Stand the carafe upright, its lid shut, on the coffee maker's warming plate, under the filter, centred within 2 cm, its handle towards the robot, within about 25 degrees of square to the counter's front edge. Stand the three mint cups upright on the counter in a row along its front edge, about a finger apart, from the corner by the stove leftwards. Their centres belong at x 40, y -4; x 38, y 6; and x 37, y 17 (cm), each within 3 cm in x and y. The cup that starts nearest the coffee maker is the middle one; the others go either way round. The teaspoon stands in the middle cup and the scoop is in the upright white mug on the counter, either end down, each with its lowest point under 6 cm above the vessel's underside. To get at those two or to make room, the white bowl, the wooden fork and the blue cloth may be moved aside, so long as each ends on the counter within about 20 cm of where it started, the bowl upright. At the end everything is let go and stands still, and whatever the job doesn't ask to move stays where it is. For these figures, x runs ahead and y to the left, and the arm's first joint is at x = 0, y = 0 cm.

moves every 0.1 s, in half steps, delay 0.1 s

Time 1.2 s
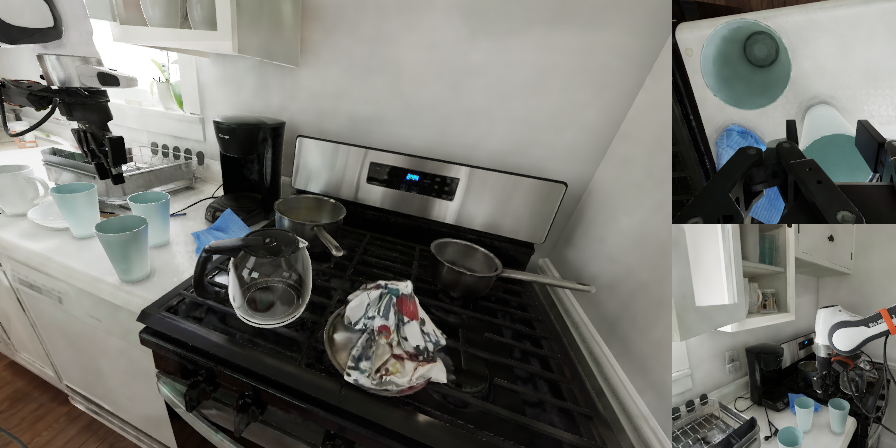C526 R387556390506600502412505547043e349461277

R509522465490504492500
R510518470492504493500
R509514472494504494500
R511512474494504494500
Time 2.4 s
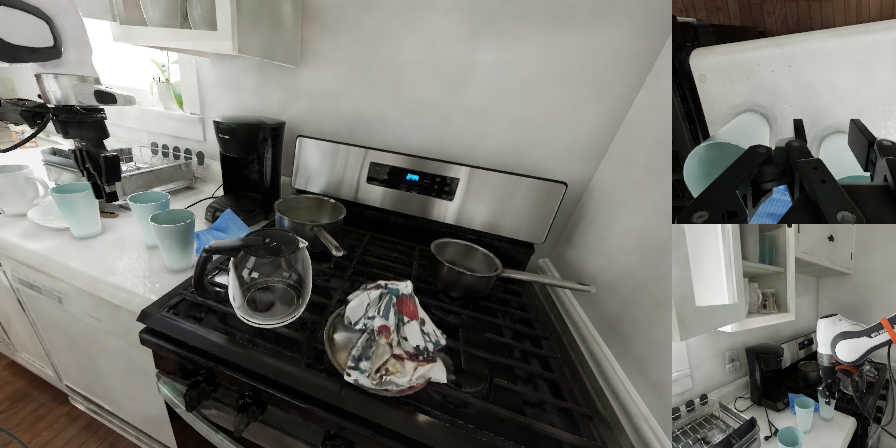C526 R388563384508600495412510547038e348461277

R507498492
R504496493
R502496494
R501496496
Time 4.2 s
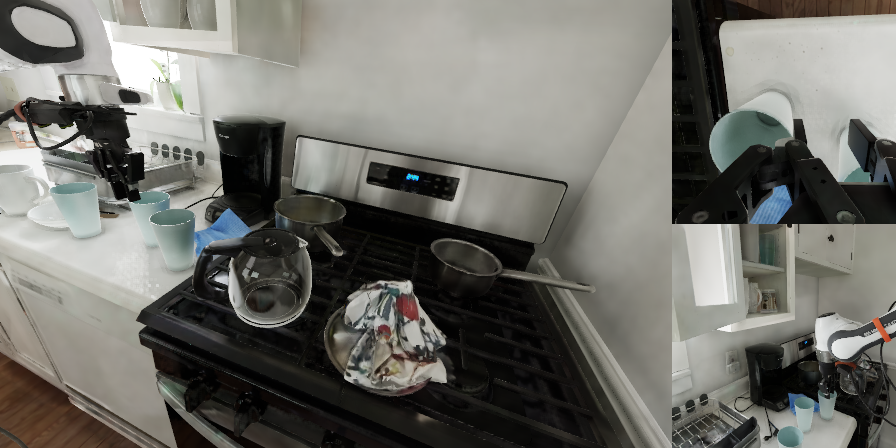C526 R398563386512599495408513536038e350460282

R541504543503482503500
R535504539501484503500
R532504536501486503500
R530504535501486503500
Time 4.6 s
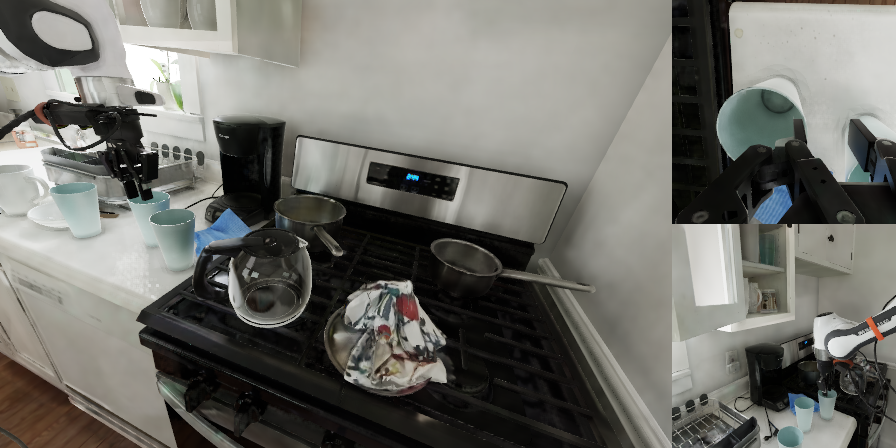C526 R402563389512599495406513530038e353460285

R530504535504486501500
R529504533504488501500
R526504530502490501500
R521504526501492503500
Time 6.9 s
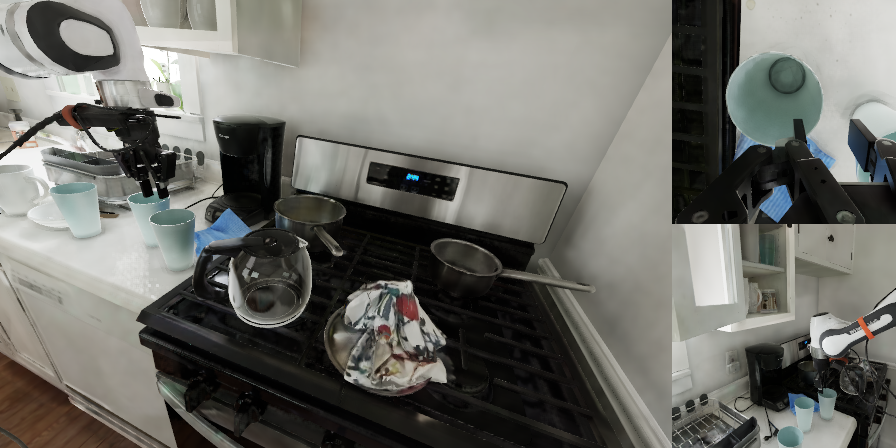C526 R407563394512599497404512523038e356460290

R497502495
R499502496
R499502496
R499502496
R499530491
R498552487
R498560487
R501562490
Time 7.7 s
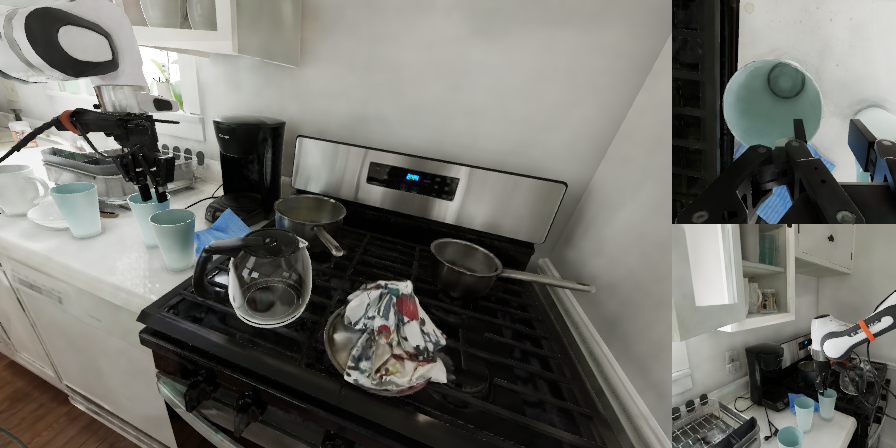C526 R406567392512599497403512523038e356460290

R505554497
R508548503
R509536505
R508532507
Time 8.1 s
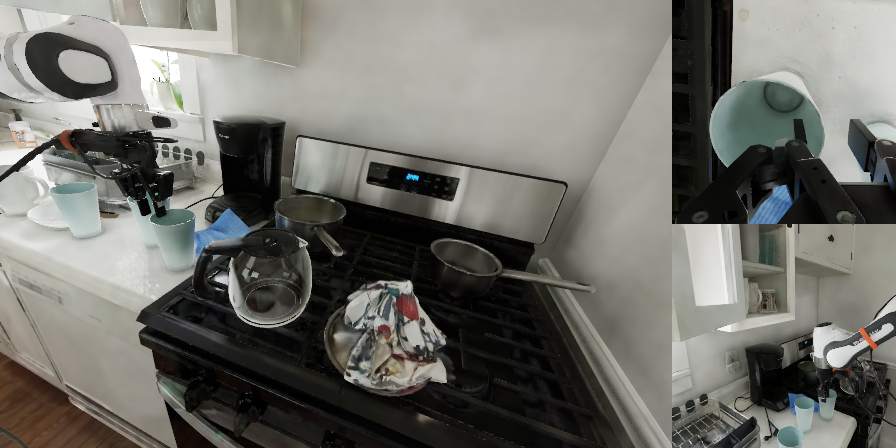C526 R406574390512599497403513523038e357460291

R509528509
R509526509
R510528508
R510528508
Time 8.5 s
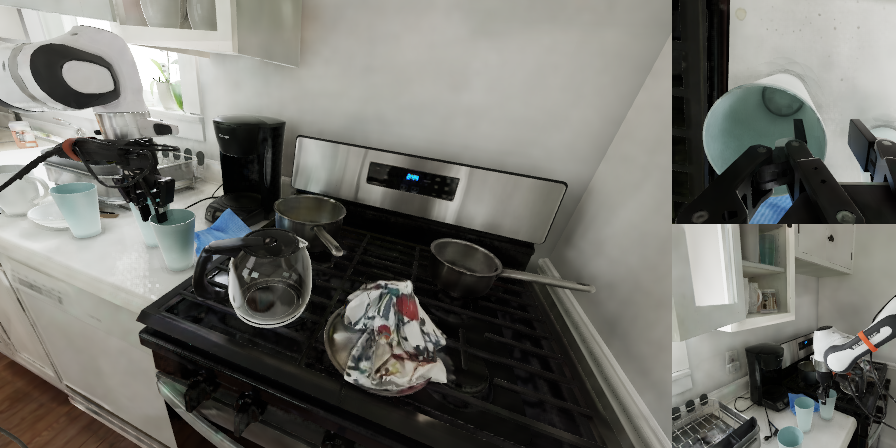C526 R406577390512599497403512523038e358460292

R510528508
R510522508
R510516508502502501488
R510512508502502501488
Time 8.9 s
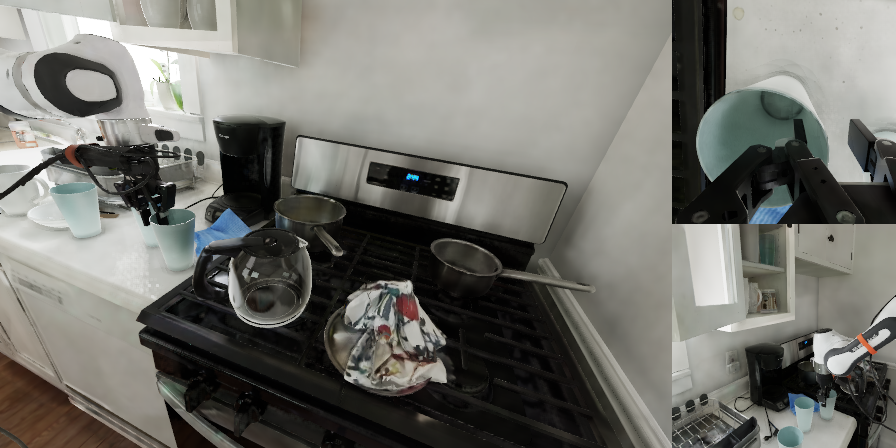C526 R406579390512599497403512523037e358460294

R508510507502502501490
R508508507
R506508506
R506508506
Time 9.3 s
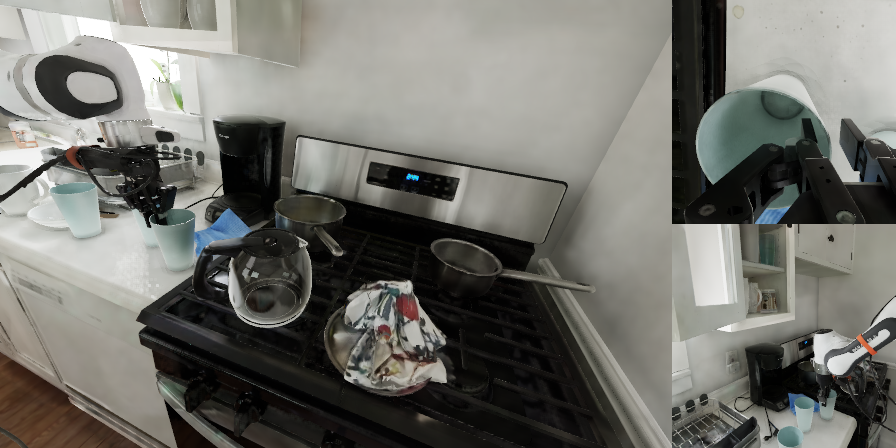C526 R407580390512599497403512523026e359460294

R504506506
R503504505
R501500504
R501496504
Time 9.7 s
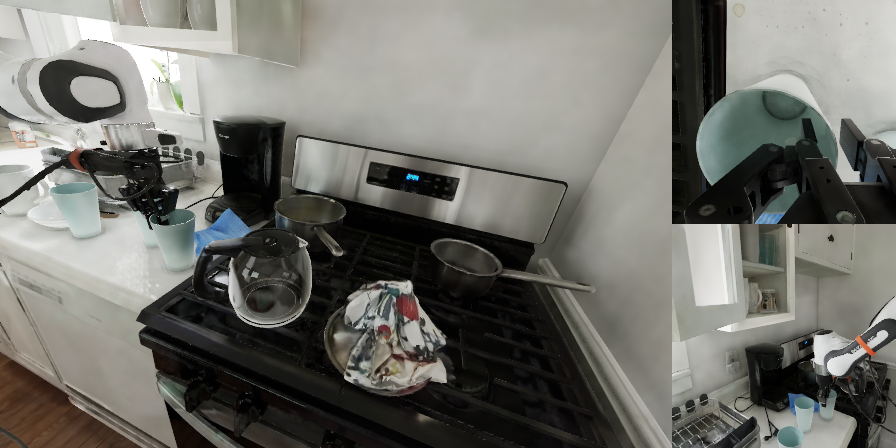C526 R407581391512599498404512524026e359460295

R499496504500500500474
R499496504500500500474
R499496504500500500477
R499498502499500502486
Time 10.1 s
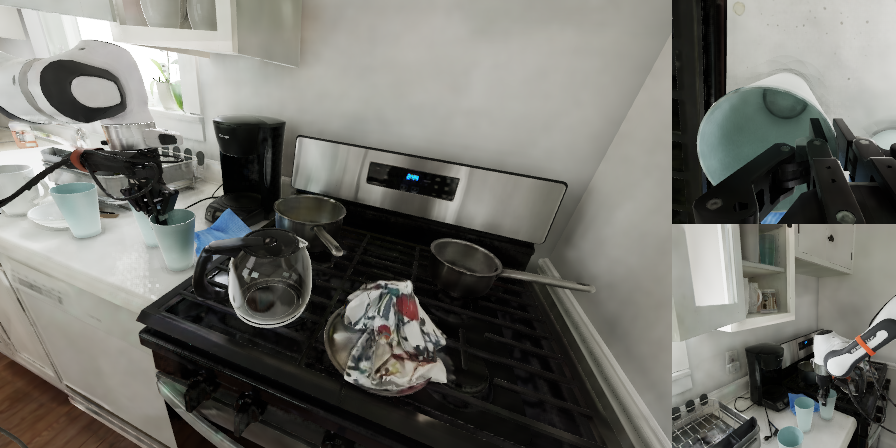C526 R408581391512599498404512524009e359460295

hold
hold
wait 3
R496500499
R496500499
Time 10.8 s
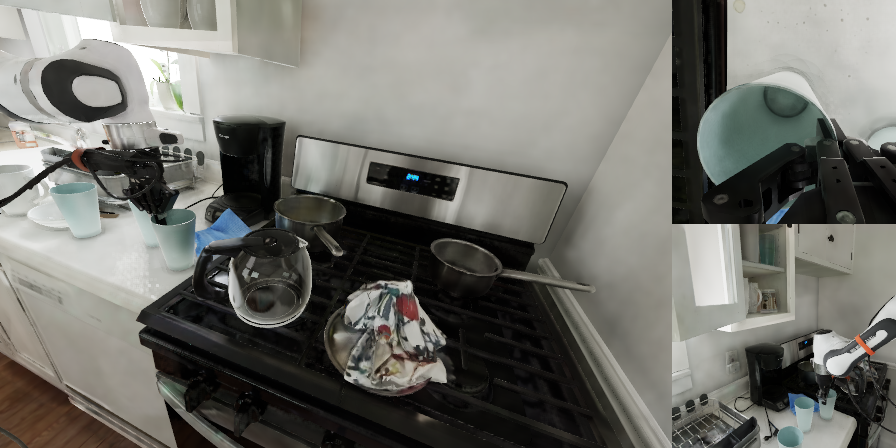C526 R408581391512599498404512524003e359460295

R497500497
hold
hold
hold
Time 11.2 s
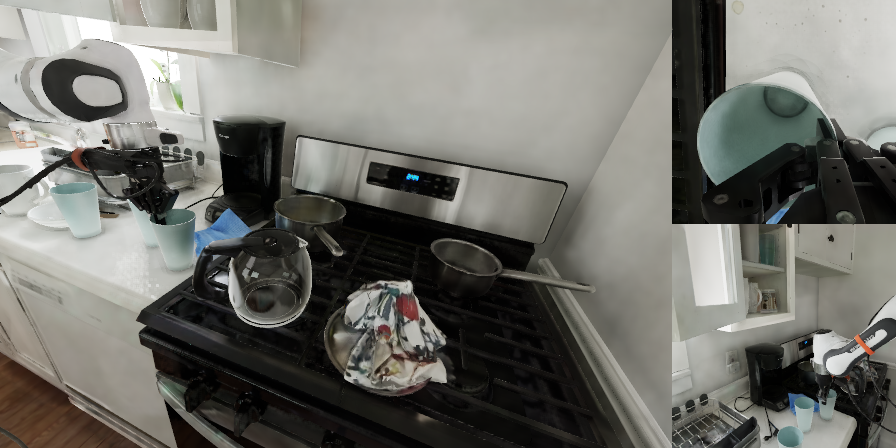C526 R408581391511599498404511524003e359460295

hold
R498458487
R496416475
R494416449
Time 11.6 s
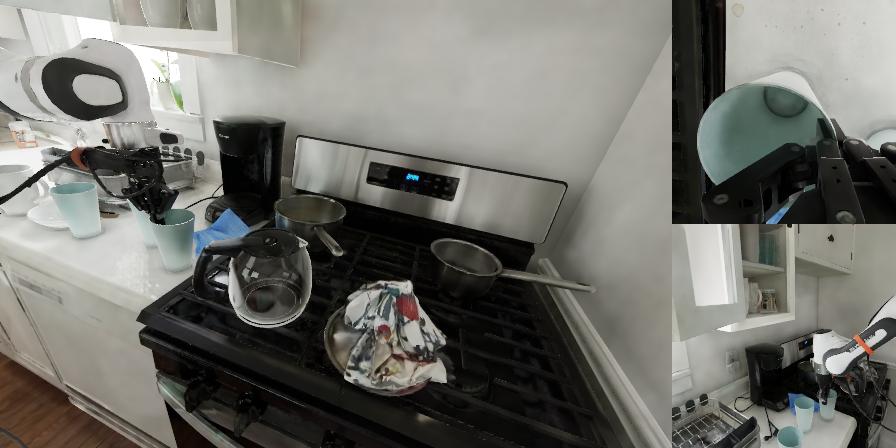C526 R407580391510599496403511524003e359460294

R491428425
R490454402
R493478413
R492506417
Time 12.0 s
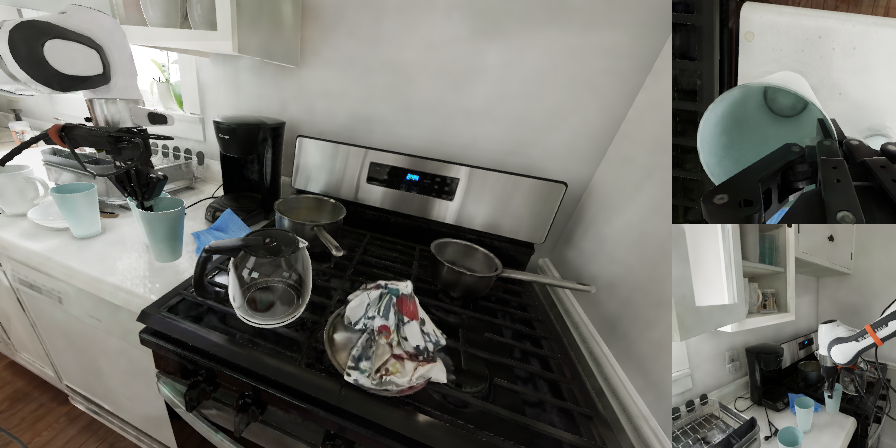C526 R406570383510599495403511523003e354460285

R492520428
R494530435
R499524451506500496498
R503524472508500496498
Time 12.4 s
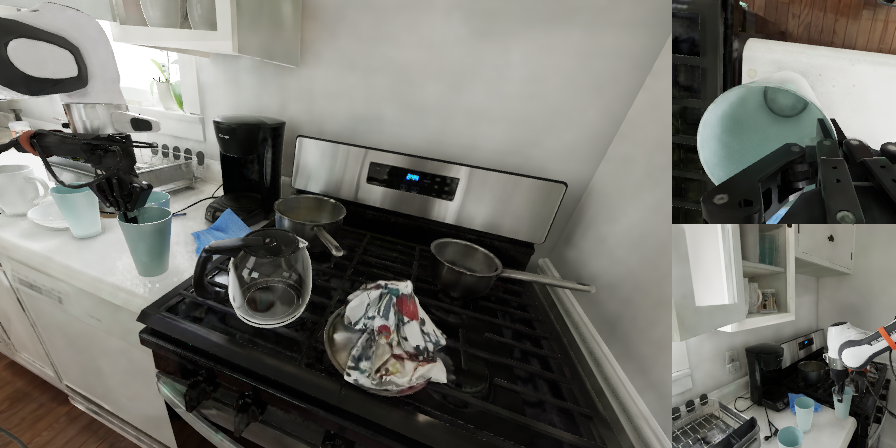C526 R404573373509599494403511523003e350461278

R505524485508500494498
R509524492508500494498
R510524495508500494498
R511524497508500494498
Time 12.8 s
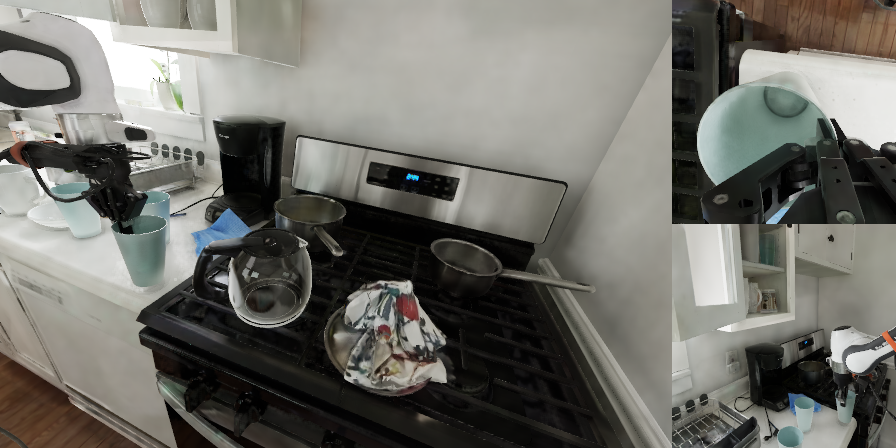C526 R403576371509599494403510523003e349461277

R513524500508500494498
R513524500506500496498
R513522500506500496498
R513516500506500496498
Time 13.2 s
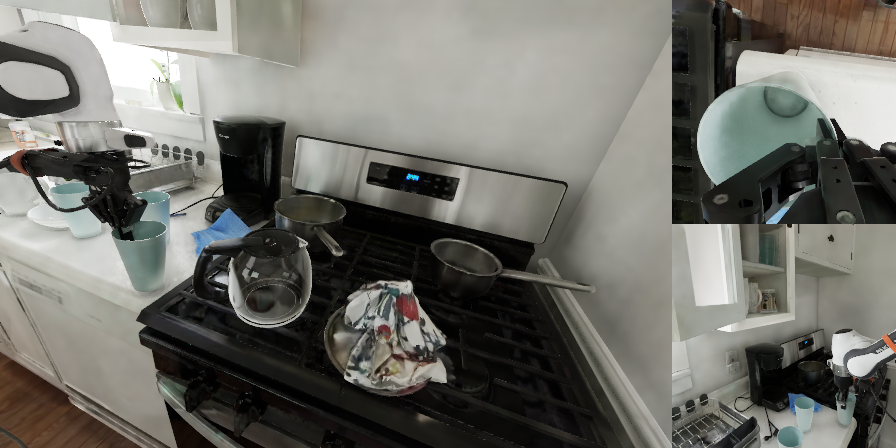C526 R403579370509599495403510523003e350461277

R514510503506500494498
R514506503506500494498
R514504503506500494498
R513504500506500494498
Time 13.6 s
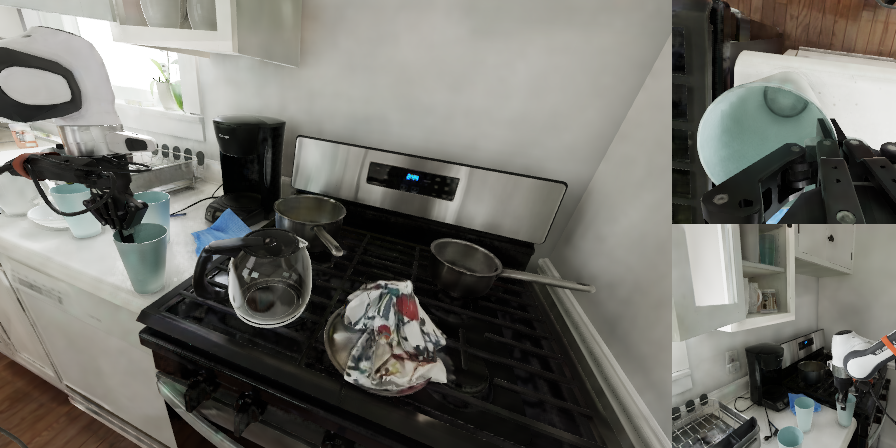C526 R403580370509599495403510523003e350461278

R511504497504500495498
R508502496
R504502495
R502500494
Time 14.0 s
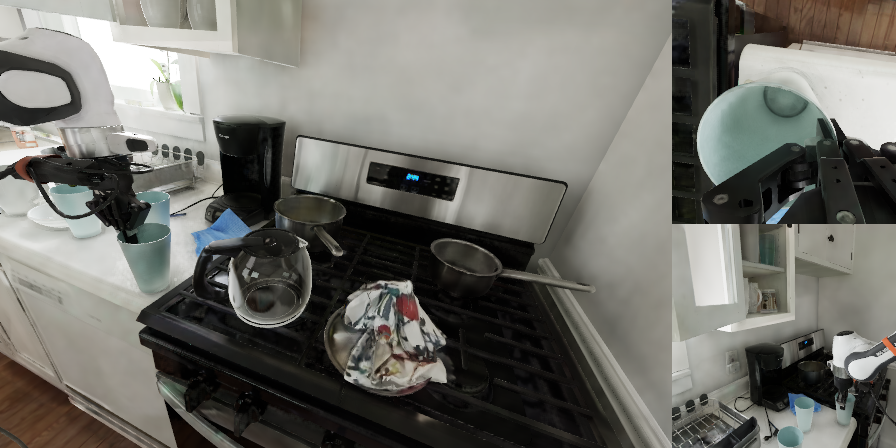C526 R405581371511599497403511523003e350461278

R499500496
R497500497
hold
hold
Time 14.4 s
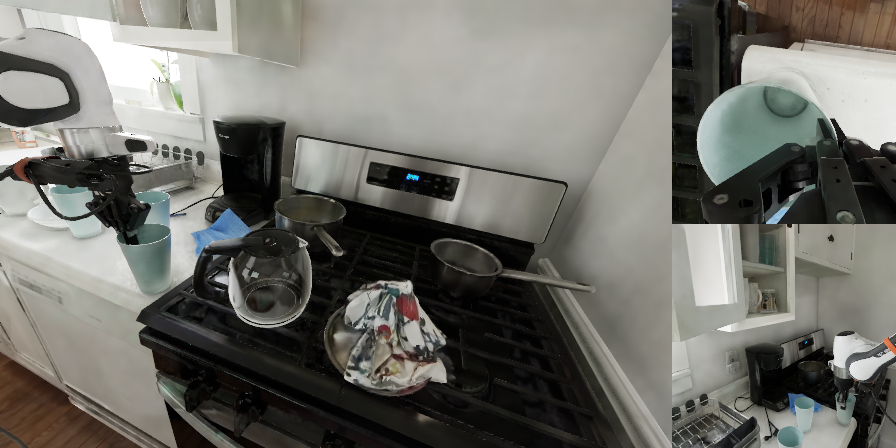C526 R405581370512599497403512523003e350461277

R498500499500502500526
R498500499500500500526
R497500501500500500524
R499498504500500500515
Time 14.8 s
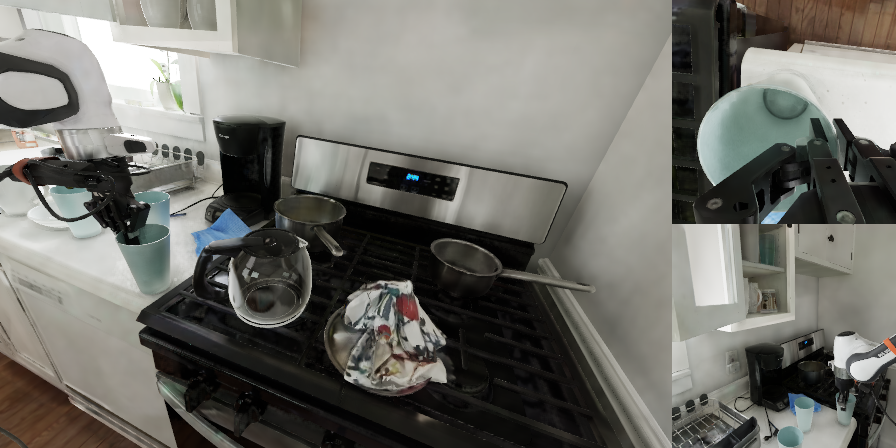C526 R405581370512599497404512524018e350461277

R501496504500500500506
R501496504
R501496504
R501496504
R501496504
R499496504
R499498504
hold
